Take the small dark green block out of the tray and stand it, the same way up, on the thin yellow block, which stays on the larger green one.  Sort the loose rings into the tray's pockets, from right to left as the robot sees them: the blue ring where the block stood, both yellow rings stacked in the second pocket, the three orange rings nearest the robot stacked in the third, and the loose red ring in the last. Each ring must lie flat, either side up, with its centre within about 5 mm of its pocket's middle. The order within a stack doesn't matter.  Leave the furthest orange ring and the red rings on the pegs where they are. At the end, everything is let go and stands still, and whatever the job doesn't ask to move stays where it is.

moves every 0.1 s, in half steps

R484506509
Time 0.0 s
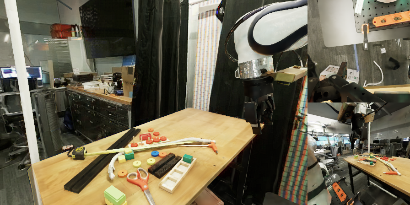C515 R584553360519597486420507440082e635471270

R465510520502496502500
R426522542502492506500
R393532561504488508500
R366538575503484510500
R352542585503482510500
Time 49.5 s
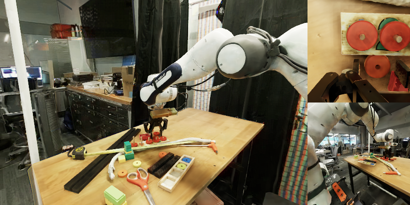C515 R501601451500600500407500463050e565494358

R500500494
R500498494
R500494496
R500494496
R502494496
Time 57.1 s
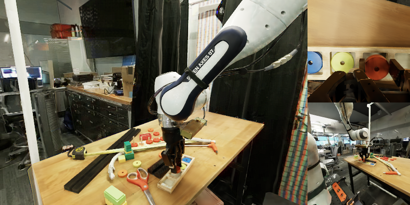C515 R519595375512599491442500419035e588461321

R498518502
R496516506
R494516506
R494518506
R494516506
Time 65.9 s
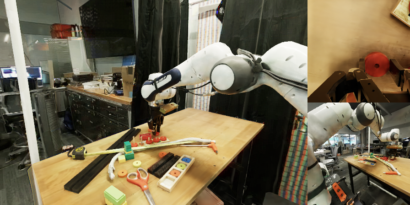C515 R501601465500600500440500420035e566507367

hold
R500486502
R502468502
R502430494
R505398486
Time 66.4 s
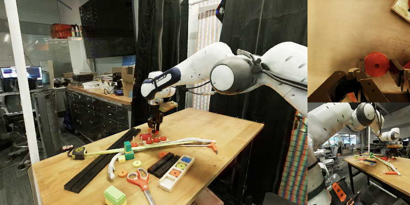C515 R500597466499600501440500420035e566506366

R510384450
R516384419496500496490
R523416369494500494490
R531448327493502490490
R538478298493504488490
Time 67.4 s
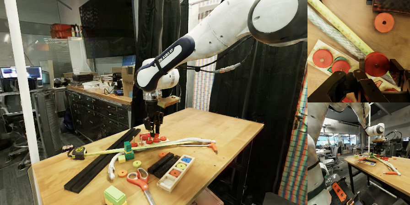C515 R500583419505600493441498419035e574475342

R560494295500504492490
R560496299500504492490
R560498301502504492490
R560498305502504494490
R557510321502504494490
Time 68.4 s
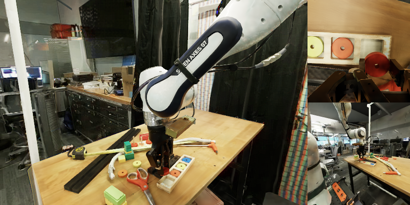C515 R507591367512599491442500418035e585462320

R527534487502506500490
R520522491502506500490
R520512491502506500490
R520506491502506500490
R520506491502506500490
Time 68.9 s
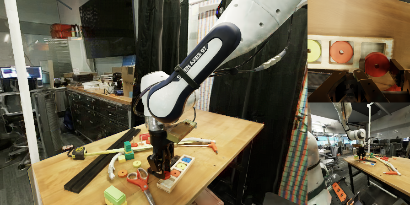C515 R507594366511599491442499419035e585462320

R520506491502506500490
R518504493
R516498495
R510494497
R506492500
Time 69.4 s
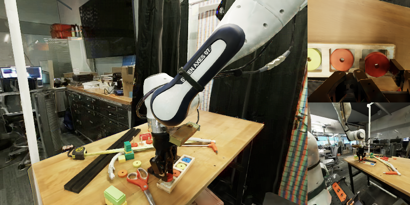C515 R510595365511599491440500420035e586462320

R502494500
hold
hold
hold
hold
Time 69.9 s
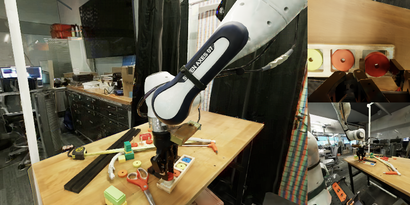C515 R510594365511599492440500420035e587461319

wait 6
R498510502
R498514502
R498518502
R498516502
R498512502
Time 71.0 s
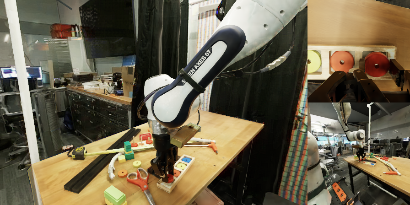C515 R510596365511599491440500420035e585462320

R498510504
R496506506
R494504506
R494504506
R494506506
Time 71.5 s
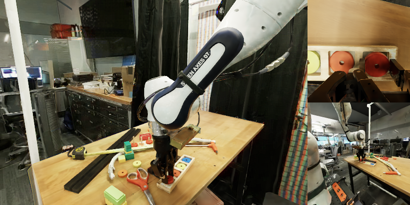C515 R510597365511599491440500420035e585462320

R494504506
R494504504
R496502504
R496500506
R496500506
R496500504
R496500504
R496500504
R496500504
R498500504
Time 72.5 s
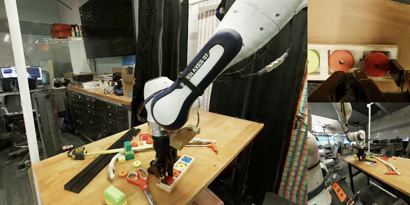C515 R509598366511599492440500420035e584462321

hold
hold
hold
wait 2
R500498500500500500515
R500496500500500500515
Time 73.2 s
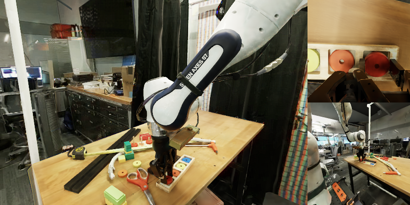C515 R509598366511599492440500420038e584462321

R500478500500500500515
R502460500500500500509
R490430501
R482404503500498500500
R443406515502492504500
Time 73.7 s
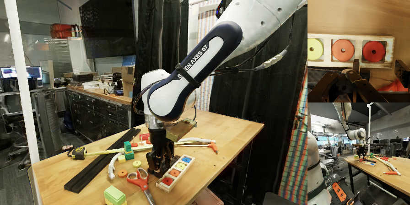C515 R506590368510599493440500420050e585462320

R411418522504488506500
R378450530504482508500
R356478537503480510500
R348502540504478508500
R348514544502478508500
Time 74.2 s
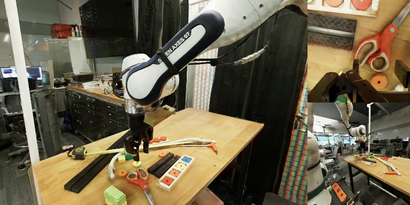C515 R484581375503600499447501415050e579465323

R364524539502482506500
R380528536500484504500
R417532524500488502500
R447534513498490502500
R472524503498492500500
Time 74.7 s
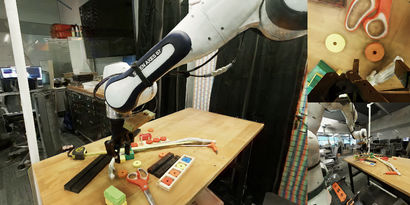C515 R468587380501600501451501413050e566473331

R484510499498492502500
R488498497498492502500
R490492496498494502500
R492492494498494502500
R492496494498494502500
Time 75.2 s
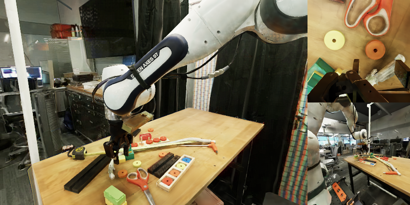C515 R466588381500600501452501412050e565475332

R494498492498494502500
R498498494
hold
hold
hold
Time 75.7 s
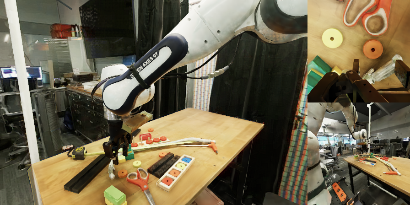C515 R466587380500600501454501411050e565475332

hold
hold
hold
hold
hold
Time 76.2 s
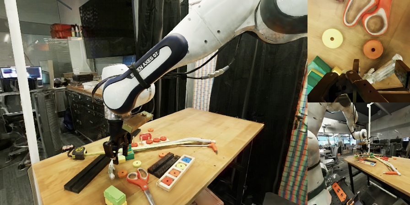C515 R466587380500600500454500411050e565475332

hold
hold
hold
R506516496500490500500
R512532493500480500500
R512552493500472500500
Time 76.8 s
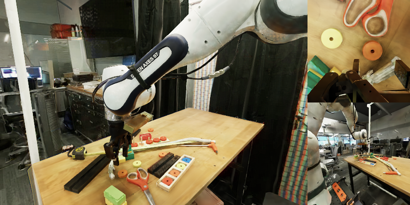C515 R466589380500600499459499409050e565475332

R510568497500470500500
R506566500502478500500
R502558502502486500500
R498546504502492500500
R496536506
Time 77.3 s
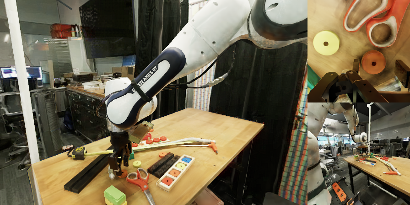C515 R467598379500600498468498405050e563477334

R498524506
R498516508
R498510508
R498506508
R498506506
R498506506
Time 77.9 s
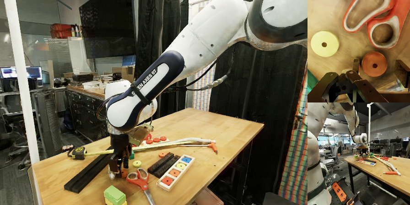C515 R467600379499600498469498405050e562478335

R500506506
R500506506
R500504504
hold
hold
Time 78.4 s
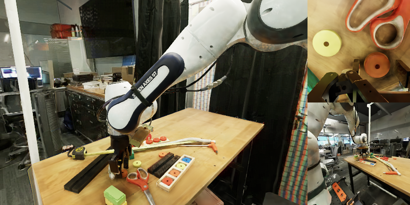C515 R467601380500600499471499404050e562478335

hold
hold
R498498500502502500460
R500498500502502500460
R500498500500502498460
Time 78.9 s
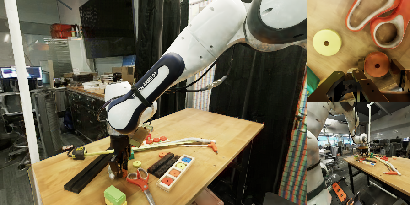C515 R467601380499600500470500405036e562478335

R500500500500502498463
R500500500500502498465
R500500500500500498465
R500500498500500498465
hold
hold
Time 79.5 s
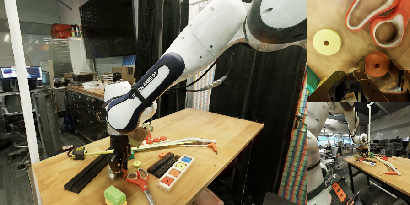C515 R467601380499600500469500405035e562478335

hold
hold
R502484502
R502466502
R512434503
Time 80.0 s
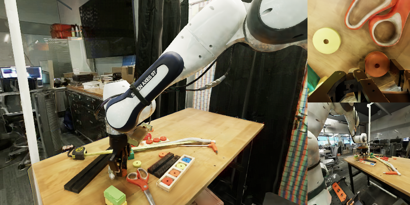C515 R466600380500600500469500405035e562478335

R524406499500502500490
R564400493498510498490
R603404487496518498490
R647434481494530496490
R680460473492536496490
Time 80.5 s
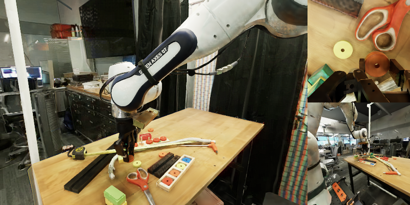C515 R477585381504600500461501408035e571471330

R700480468492540496490
R706490462492542496490
R692502462494538498490
R674514461496532500490
R630534464498522504490
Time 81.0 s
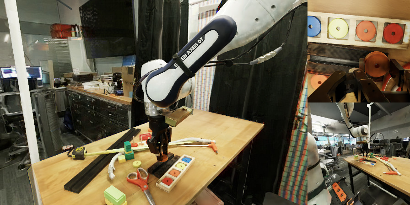C515 R508586379510599495443502418035e586462322

R590552470500514506490
R551554477500508508490
R527552481500506508490
R513534487500504508490
R506520492500504508490
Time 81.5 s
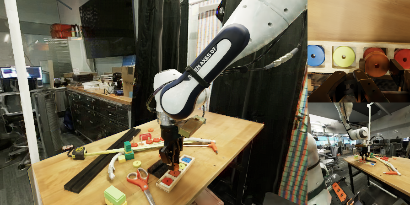C515 R517593376510599495440502420035e589461320

R504512494500504508490
R504508496500504508490
R504508494500504508490
R504508494500504506490
R506506494498502506490
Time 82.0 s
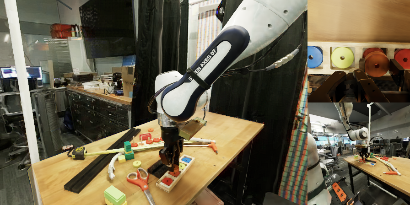C515 R516594376508600495439501421035e589461320

R506502496
R504496498
R504494500
R502492500
R502494498
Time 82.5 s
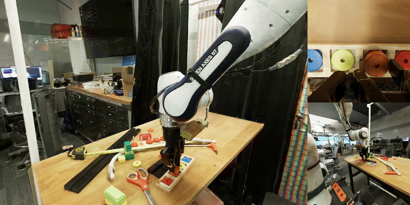C515 R517595376507600494438499421035e589461320

hold
hold
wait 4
R498508500
R498512502
R496518502
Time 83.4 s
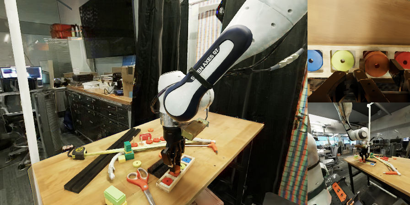C515 R518594375506600494439499421035e590461319

R496518504
R494520504
R492520506
R490518507
R488516509
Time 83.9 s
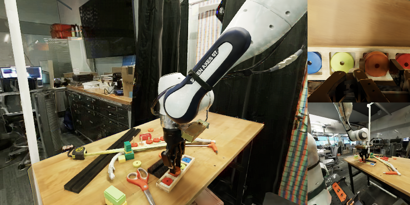C515 R518596375507600494439499421035e589461320

R490512507
R490512507
R490510507
R490510507
R492508508
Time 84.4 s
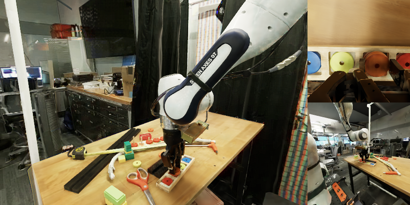C515 R517597375506600494439499421035e589461321

R492506508
R494502506
R496500504
hold
hold
